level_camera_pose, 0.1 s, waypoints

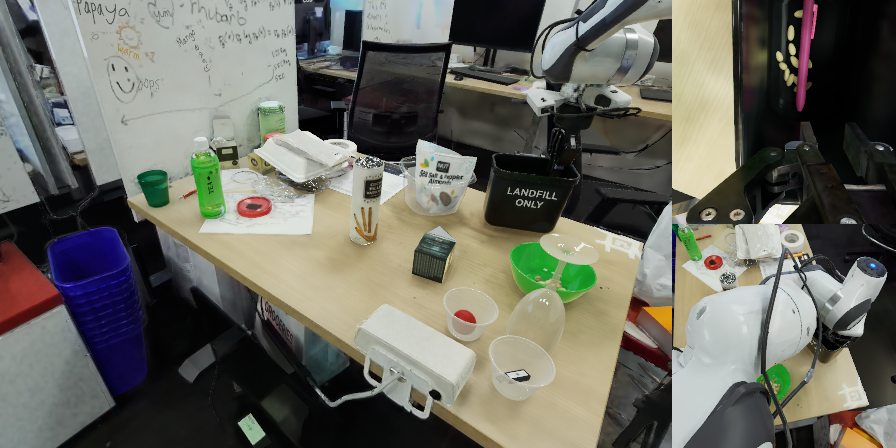R 537 370 851, -2 100 1, 23 0 97, 28. Camera 527, 1 53 85, 100 -2 0
R634593463498600501523500597028

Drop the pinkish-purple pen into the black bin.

R634588463498600501522500597028
